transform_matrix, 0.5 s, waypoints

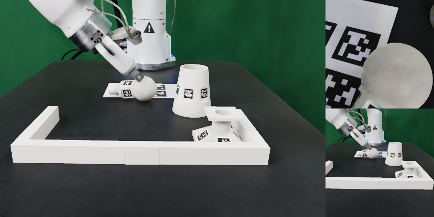R 358 -51 74, -17 69 -71, 97 24 -1, 79. Camera 1082 -41 249, -93 8 -35, 8 100 3
matrix: -0.163 0.972 -0.172 0.358 0.687 0.237 0.687 -0.051 0.708 -0.006 -0.706 0.074; gripper: 0.079

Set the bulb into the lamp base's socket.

matrix: -0.117 0.987 -0.114 0.355 0.692 0.163 0.703 -0.025 0.712 0.003 -0.702 0.034
